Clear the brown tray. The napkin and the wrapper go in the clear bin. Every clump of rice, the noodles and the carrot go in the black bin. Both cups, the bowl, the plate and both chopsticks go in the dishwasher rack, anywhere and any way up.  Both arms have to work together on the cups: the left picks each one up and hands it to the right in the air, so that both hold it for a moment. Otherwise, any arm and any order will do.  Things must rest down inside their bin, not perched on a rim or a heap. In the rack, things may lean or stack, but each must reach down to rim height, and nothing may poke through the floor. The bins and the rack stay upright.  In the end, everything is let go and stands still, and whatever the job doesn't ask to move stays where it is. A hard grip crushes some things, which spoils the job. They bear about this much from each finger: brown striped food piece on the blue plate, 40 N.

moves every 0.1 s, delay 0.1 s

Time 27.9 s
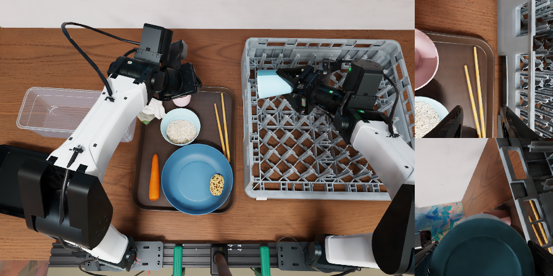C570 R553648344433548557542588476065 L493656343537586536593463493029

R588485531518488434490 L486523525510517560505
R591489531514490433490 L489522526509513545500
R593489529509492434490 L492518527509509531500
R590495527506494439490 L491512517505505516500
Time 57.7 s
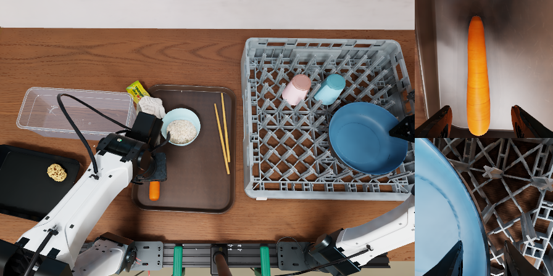C570 R627666314473595516596524517030 L464684289502600507600498506046

R495412496515500484500 L493537490492498502500
R467429501510500486500 L495525494496499501500
R443459504503500491500 L496520495496500501500
R423486506495502497500 L496514494496500501500
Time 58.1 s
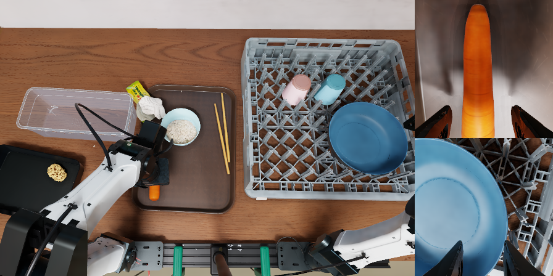C570 R618645314484595525597511522030 L464693288501600503600499507046

R423497506492505499500 L496509495496500501500
R426496506493508499500 L496507495497500501462
R427492505495509498500 L497506496497500501462
R428492510496510498500 L497506496497500501484
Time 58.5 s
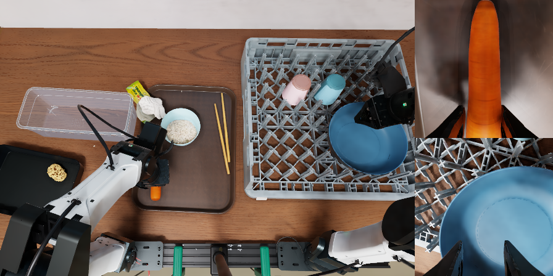C570 R588647317482597514596514524030 L464694288501600503600499507026

R429493516496510498500 L497506496497500501484
R428494516497511498500 L497506496497500501484
R427493516499511498500 L497506495497500501490
R426492515501511498500 L499486502500500500490
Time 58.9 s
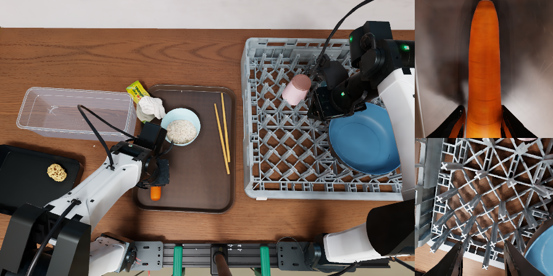C570 R560648320483598508596515522030 L464694288501600503600499507026

R426490516503511498500 L501467508504500499490
R427490514503511497500 L499441510505499498490
R427491512503512496500 L497422514508498497490
R430500514504511496500 L472432517507486498490
